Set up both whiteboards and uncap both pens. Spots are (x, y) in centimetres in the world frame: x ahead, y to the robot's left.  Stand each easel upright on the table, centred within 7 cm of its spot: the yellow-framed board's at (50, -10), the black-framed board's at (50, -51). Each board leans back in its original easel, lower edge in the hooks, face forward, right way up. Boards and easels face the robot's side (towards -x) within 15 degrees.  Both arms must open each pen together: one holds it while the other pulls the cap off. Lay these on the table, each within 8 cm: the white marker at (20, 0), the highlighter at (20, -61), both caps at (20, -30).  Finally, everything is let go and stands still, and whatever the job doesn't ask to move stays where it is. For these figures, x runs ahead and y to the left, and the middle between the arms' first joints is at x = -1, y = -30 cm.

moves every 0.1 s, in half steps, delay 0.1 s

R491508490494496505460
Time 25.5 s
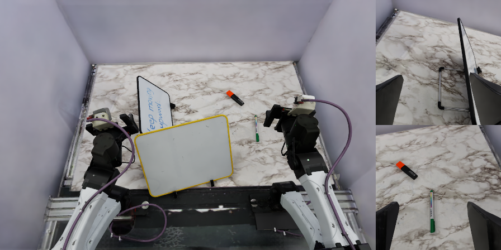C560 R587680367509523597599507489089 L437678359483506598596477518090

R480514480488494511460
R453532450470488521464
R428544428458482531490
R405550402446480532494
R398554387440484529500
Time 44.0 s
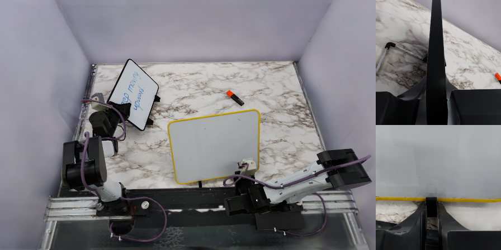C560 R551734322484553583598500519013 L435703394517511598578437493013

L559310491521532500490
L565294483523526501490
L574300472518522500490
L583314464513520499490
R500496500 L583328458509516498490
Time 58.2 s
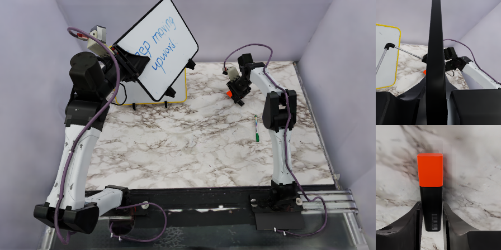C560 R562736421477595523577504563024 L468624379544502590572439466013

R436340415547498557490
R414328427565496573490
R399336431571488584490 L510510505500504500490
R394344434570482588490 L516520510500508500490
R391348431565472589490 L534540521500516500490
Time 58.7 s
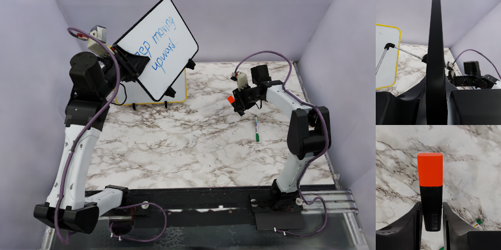C560 R553716394448575542575516564024 L468624379544501590572439466013

R390344424561464587490 L549560529500522500490
R392338414559454584490 L571580538500532500490
R394332404559446582490 L588588539503540500490
R399334392555440574490 L598586539504544499490
R403336381552434568490 L603580538509546498490
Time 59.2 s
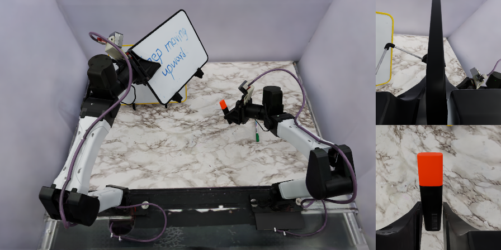C560 R537698374415530543551527582024 L478641387557506582566437459013

R409338372551430561490 L603572535512546495490
R415342367550428554490 L603568532514548495490
R427356372550432544490 L602568530514548495490
R438370379547436536490 L602568528513546497490
R456394405541450525490 L603570526512546495490
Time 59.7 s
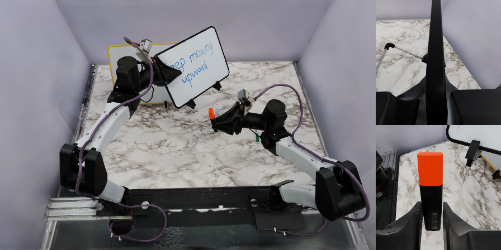C560 R521676351400494508507516598024 L495660398575506566554437444013

R470418427533462519490 L602570525510546496490
R486442457523478511490 L603560526512546495490
R494454478518488508490 L603546529513546494490
R498464491514494507490 L605534528517546493490
R499468499512498505490 L605534525517546493490
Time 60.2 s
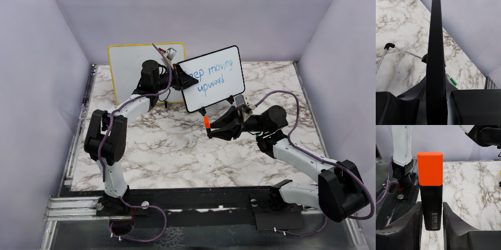C560 R518670342401488491490507599024 L512681407588506546539435435013

R497470500511498504490 L603544523513546494490
R497472500511498504490 L601556520509546495490
R499472501511498504490 L591566516506542498490
R499476501508500503490 L580570509503536497490
R499486501 L562566498501530499490
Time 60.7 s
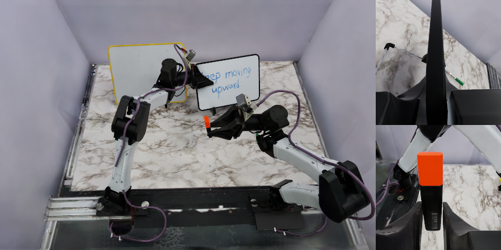C560 R518667342401487490489503599024 L529696416597502525521438425013

R500494500 L550558493501524499490
L535542491501518499490
R498500504 L528530489503514497490
R498502504 L521518487503510497490
R500502503 L518520487500508500490
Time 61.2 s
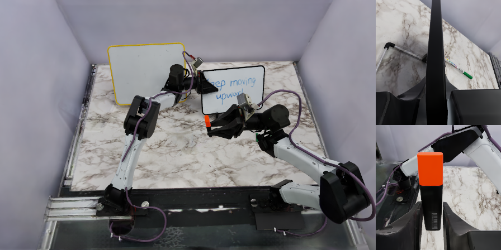C560 R518666341402486489489502599024 L534707417598500517514439422013

R500504503 L516518485496508501490
R500504503 L516516485494506502490
R500504503 L515516487493506504490
R500504503 L515516487493506504490
R500502503 L515516487491506502490
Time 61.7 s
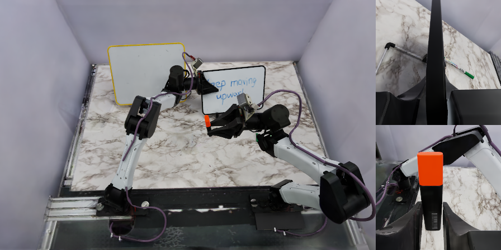C560 R518666341402486489489501599024 L534707417599499516512441420013

R500502503 L515516487491506502490
L514516485491504505490
L512514487493504504490
L509514489493504504490
L503514492493502504490
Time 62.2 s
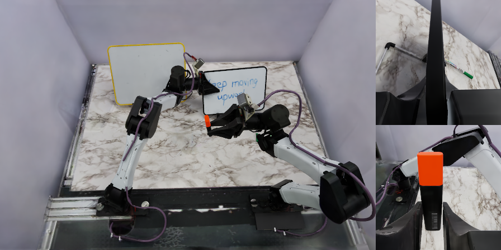C560 R518666341402486489489501599024 L536708416599499515511440421013

L499512496494502502490
L496510498
L496510498
L496510498
L497510497
L497510497
L497510497
L497510497
L499510499
L499510499
L499508499
L497508500
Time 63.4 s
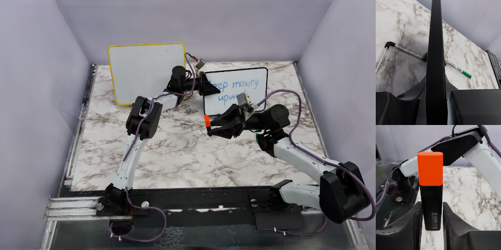C560 R518666342401487490489502599024 L537708415599499514511439422013

L497506500
L497506500
L499506501
L499506501
L500506500
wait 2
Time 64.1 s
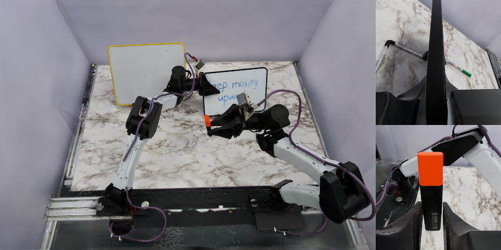C560 R518666342401487490489502599024 L536708415599500514511439422013

hold
L500502500499498501540
L500502500499498501540
L501502501500498500540
L501490504504496499510
L502482506507496496506
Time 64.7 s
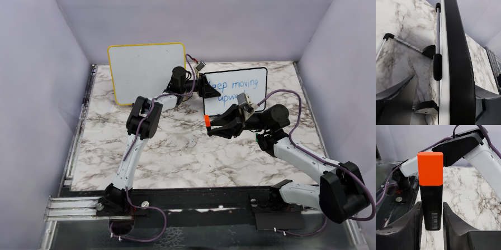C560 R518666342401487490489502599024 L536711414599502512511436424057

L502480506507496496500
L502482506507496496500
L501482504507498496500
L500482506506498498500
L498486504
